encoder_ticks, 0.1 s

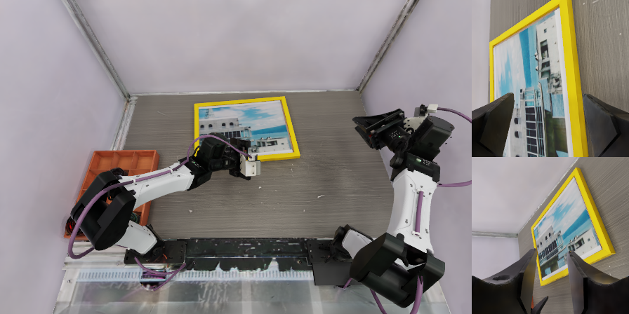R joints -32 61 51 -13 -42 47, 328 -352 282, 94 20 -29, -16 -50 -85, 34. L joints -43 87 46 13 20 58, 304 -14 147, 38 -82 -44, -75 1 -66, 76. Camera -115 14 859, 50 2 -87, 0 -100 -2
1681,2738,2627,1898,1576,2581,34,1559,3043,2577,2199,2278,2705,76

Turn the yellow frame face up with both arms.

done
